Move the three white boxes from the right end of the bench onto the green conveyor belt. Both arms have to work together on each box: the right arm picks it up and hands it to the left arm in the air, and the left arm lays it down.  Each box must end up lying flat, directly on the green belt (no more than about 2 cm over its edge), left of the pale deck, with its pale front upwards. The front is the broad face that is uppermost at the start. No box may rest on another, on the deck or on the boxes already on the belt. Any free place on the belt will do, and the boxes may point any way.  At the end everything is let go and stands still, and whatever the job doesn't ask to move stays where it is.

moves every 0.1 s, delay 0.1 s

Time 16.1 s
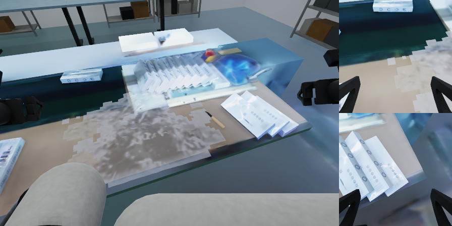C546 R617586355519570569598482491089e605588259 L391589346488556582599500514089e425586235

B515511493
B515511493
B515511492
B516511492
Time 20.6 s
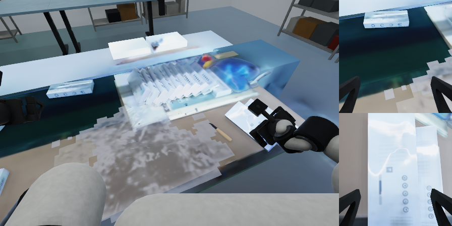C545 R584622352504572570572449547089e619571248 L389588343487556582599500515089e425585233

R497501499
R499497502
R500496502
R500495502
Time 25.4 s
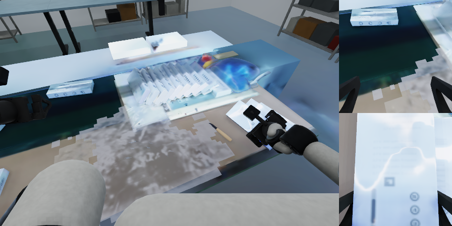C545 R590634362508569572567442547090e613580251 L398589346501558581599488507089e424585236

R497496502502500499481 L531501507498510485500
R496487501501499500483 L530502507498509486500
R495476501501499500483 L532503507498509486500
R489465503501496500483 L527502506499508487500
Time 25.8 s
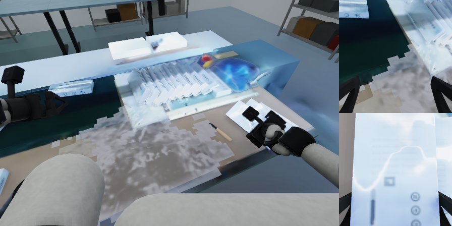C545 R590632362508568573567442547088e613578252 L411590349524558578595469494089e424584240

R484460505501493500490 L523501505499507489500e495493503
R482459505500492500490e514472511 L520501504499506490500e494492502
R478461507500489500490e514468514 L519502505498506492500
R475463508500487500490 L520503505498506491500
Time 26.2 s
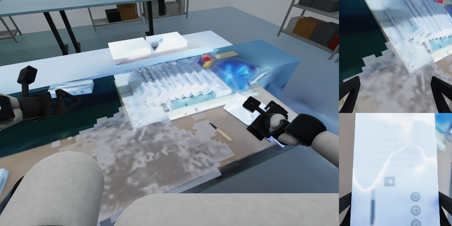C545 R585621363502570572563444553088e617572254 L419591350538555575589457487089e423583241

R473467507500487501490 L520499505499507491500
R467471506499485502490 L522499505500507490500
R464474506499484501490e505472517 L524501506499508489500
R472477506500487500490e504475515 L520500505499506491500e494492504
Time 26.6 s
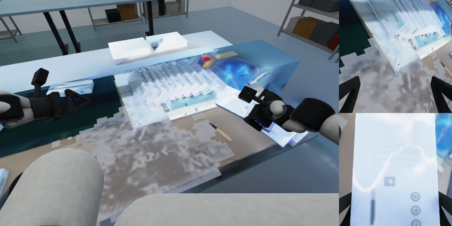C545 R572611365485573567552448568088e620563260 L430594352554550568579443478089e422582244

R474476509501487500490 L519498506499506491474
R470478510500485501490 L523501506498507490474
R474483506500488501490 L518502504499505492487
R473482508500487501490e497487513 L518499505500505491500
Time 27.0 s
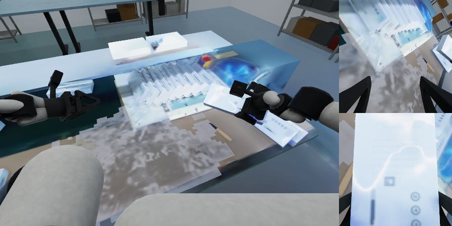C545 R563606367474574562540450577088e620557265 L439595354565544561570433473061e420581247

R467484508499484501490e495488517 L524498507500507488500
R474482508501488501490 L520500504499506491500
R472481509502488502490 L517498505499506492500
R465488506498484502490 L524498508499507489500
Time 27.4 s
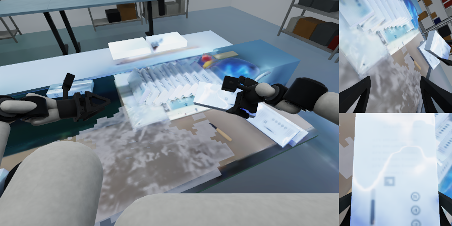C545 R555603369464575555528452583088e618555269 L446596356575536556559425469062e420580250

R471489504499488502490 L519500505499505492500
R471486507501488501490e492496516 L517498507500505492500
R466488508500484501490e488498520 L525498509500507488500
R473487506500488502490 L520499506500505492500
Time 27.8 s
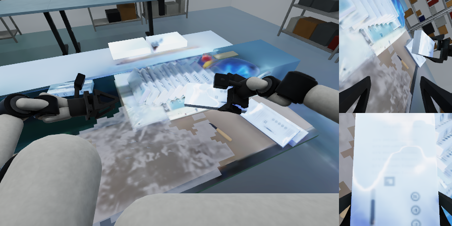C545 R543603370453577542510457590088e615556275 L457597358586524545542416465062e420579256

R470486506500488502490 L518498507500505492500
R464491506499484501490 L525499509499507489500
R471491505500488502490 L521499506500505492500
R472490503500489502490 L517496508501503494500
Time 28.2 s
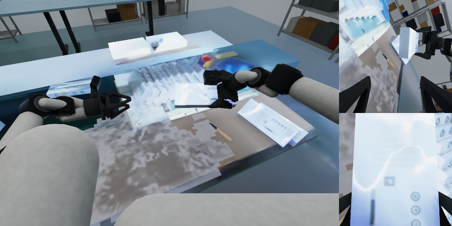C545 R532601373444577532496459591088e610558282 L466598360591514538529411464062e422578262

R474493503500488501490 L518497508500504493500
R474491505500489502490 L523498507499506492500
R477491502500491502490 L514498506500503494500
R483492502501493501490 L511496506501502496500
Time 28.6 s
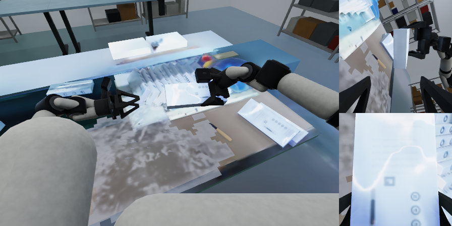C545 R525601374440577523485461591088e605560286 L473599362594507532519409463062e424579266

R486493501501494501490 L510497504501502496500
R486494500501495501490 L510498504500502496500
R487494501501495500490 L508498504500501497500
R488494501501495500490 L508498503500501498500
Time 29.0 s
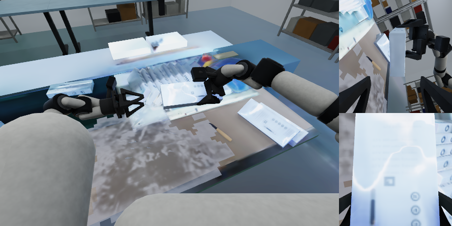C545 R522601375439577520481462590088e603561288 L476598363595503530514408463062e426579269

R489492501501496501490 L508498503500501498500
R489493500501496501490 L507499503500502498500
R490494500501496501490 L506499502
R492493500501497500490 L503497502
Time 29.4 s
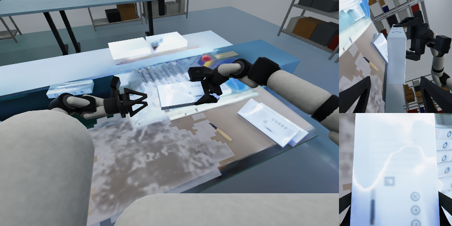C545 R520601375438576516478462590088e601561290 L479599364596501528512408463062e427580271

R494493499 L501498501
R495493500 L501498501
R496494499 L501498501
R496494499 L501498501
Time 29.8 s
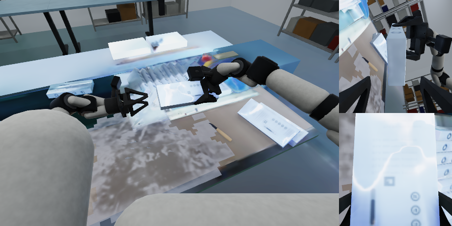C545 R519601375438577516476462590088e600561291 L480598364596500528511408463062e427580271

R496494499 L500498501
R496495499
R497495499
R498496500
R499497500
hold
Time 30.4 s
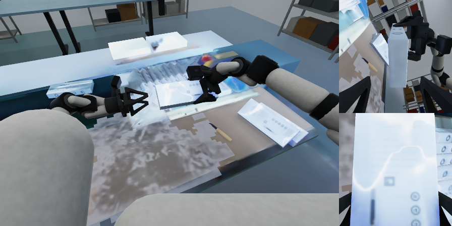C545 R519600375438577516476462589088e600561291 L480598365596500528511408462062e428580271

hold
L508498501
L516496502
L521495502
L521494502499501499500
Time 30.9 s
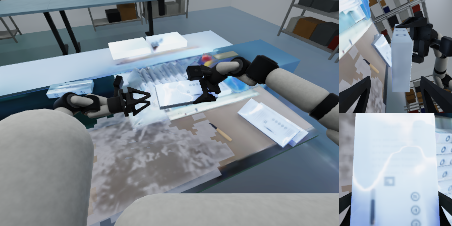C545 R518600375438576516476462589088e600561291 L484598366596501529512408463062e429581272

L517496502
L514495501
L511495500
L511496499
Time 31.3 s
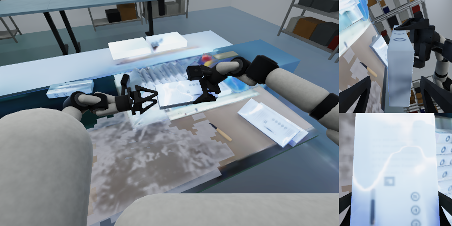C545 R518600375438576516476462589088e600561291 L489598367596501529512408463062e432583274

L510496499
L510496500
L509495501
L508495500
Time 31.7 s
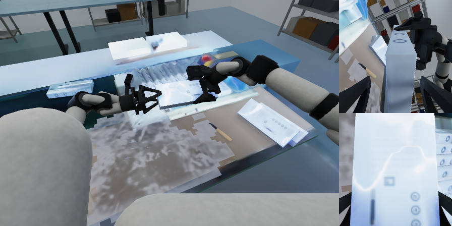C545 R518600375438576516476462589088e600561291 L492598368596501529512408463062e433584274

L504496499500501500460
L502497499500501500460
L501497499500500499467
L501497499500500499486
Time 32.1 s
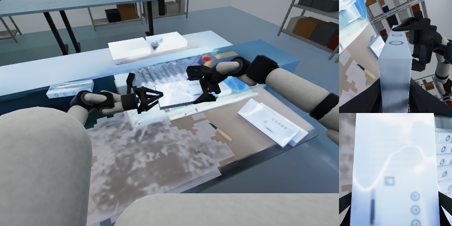C545 R519600375438577516476461589088e600561291 L493598368596501528512408463029e434584275

L501498498500501500487
L501497499500501500487
L501497499
hold
L500498499
L500498499
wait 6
L501498500
L501498500
hold
R499499500500500500514
hold
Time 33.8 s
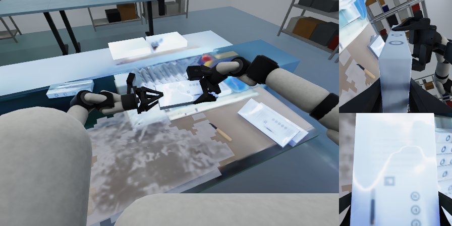C545 R519600375438577516476462589088e600561291 L493598368596501528512408463029e434584275

hold
hold
hold
R504492499
R508486497
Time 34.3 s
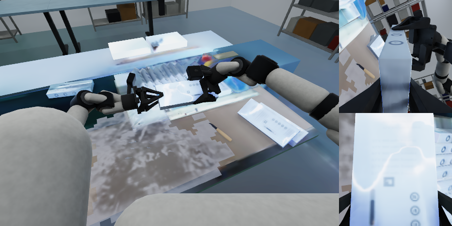C545 R518600375438576516475462589090e601561291 L493597368596501528512408463029e434584275

R515476494
R524471495 L499498501
R520481498 L499498501
R525490501500505498500 L489498498499496499490
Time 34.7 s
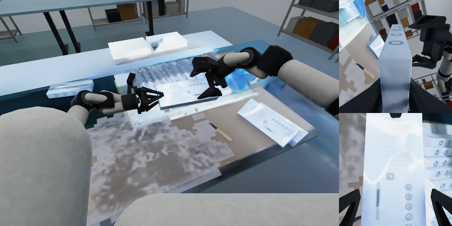C545 R524589373437576517475459588090e605556288 L493597368596501528511408463029e434584274

R533493502500509499500 L480498495498492499490
R536494503501510499500 L477499494498492499490
R538501507502512498500 L474503492497491499490
R538506506502514498500 L468500492496488497490
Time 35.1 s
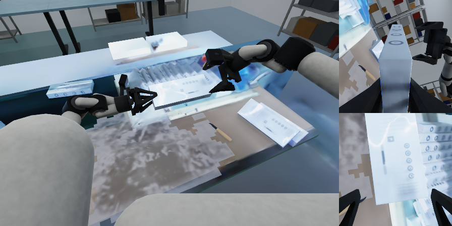C545 R534585375440576526485457589090e611552283 L486596366593499537513407466029e433587267

R536507505501514498500 L467500494497487498490
R538508505502514498500 L469503495496487498490
R538509505503515499500 L467501497497486497490
R534511504501514499500 L470500499498488497490
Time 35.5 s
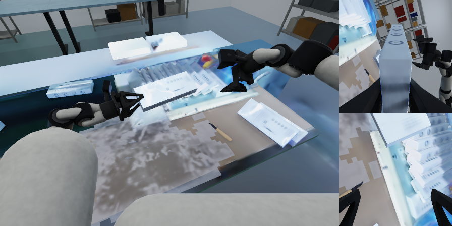C545 R548587378447575541502453588090e615549278 L471596364584499554516405473029e433592258

R534513502501514498500 L472500499497488497490
R536511502503515498500 L468499500497485497490
R532511501502513498500 L471499501498487497490
R533515500501513498500 L475502500497488496490
